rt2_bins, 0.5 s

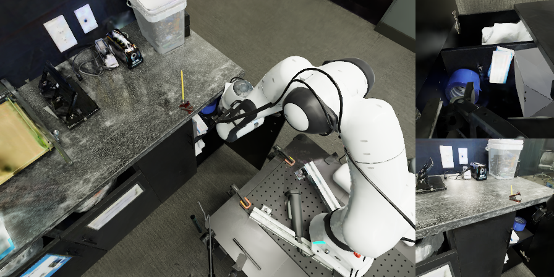R 637 -38 277, 30 -2 -95, 0 100 -2, 89. Camera 173 422 1334, 35 -29 -89, -64 -77 0

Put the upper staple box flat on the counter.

0 120 132 60 130 108 125 0
